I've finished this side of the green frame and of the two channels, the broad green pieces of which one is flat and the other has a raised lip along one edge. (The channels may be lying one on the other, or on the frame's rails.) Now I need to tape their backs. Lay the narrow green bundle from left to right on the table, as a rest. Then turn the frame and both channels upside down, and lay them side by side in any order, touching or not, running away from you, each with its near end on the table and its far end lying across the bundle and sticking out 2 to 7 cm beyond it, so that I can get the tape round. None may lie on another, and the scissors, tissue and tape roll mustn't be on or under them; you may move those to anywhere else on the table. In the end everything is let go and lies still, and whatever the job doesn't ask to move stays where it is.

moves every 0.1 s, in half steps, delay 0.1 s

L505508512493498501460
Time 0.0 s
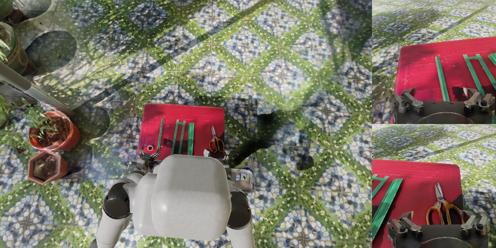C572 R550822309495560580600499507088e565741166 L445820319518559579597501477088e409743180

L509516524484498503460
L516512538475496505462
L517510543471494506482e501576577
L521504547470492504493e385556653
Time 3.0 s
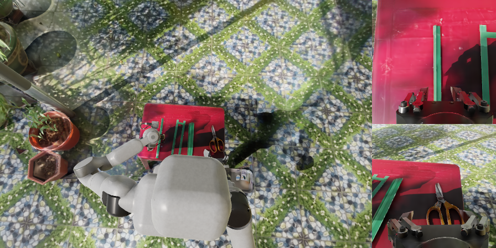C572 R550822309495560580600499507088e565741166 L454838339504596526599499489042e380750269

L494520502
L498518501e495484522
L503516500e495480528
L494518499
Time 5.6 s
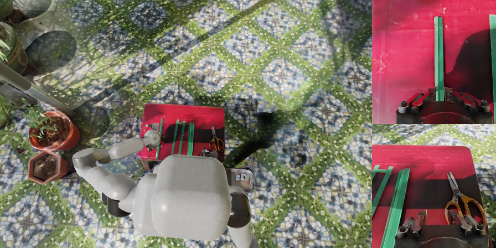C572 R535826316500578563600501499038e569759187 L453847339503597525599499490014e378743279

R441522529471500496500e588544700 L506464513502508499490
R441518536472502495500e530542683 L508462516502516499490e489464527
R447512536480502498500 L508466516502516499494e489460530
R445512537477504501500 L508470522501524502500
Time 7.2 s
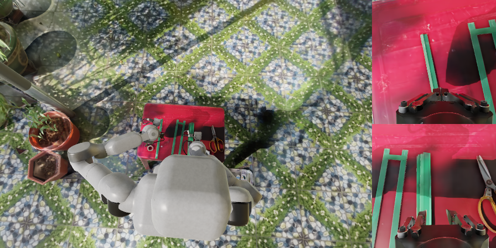C572 R516832324502594534600500494038e580771237 L456837343508597524595500470000e376735284

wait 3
L495508494500492497540
L490514488500484497540
L488522479500476500533
L490520482500470500513e503506497
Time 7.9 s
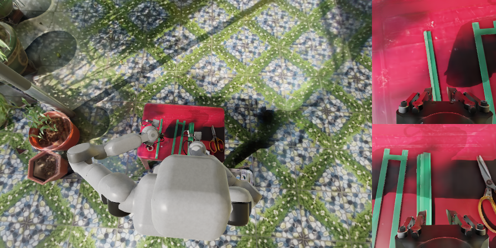C572 R516832324502594534600500494038e580771237 L454839341507597525598499478032e376736284

L497524484499482498500e505504503
L496522493
L496520498500498500500
L499516496
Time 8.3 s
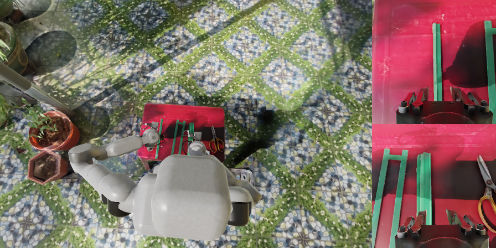C572 R516832324502594534600500494038e580771237 L453843339504597526599498489040e376737283

L499516496
L500516497
L499518498
L500518497
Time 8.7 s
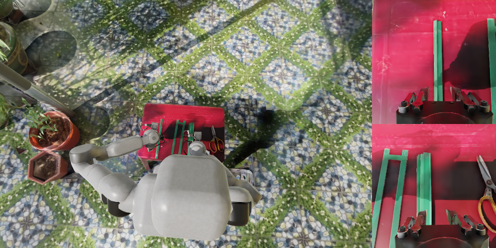C572 R516832324502594534600500494038e580771237 L453845339505597526599498489040e377738283

L500512497
L500508497
L502504499
hold
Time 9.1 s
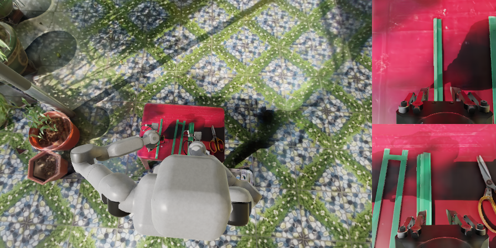C572 R516832324502594534600500494038e580771237 L453847339504597525599498489040e377738283

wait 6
L500500500501500502492
L498500501501500502492
L499500498500500500484
L499500498500500500484
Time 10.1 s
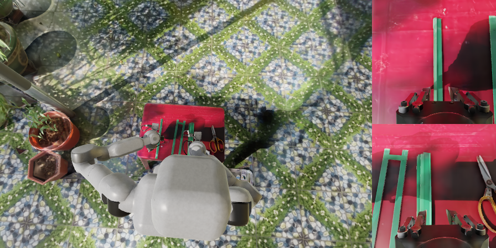C572 R516832324502594534600500494038e580771237 L453847339504597526599499489032e378739283

L499500498500500500484
L500500500500500500486
L500500500500500500488
L500500500500500500490
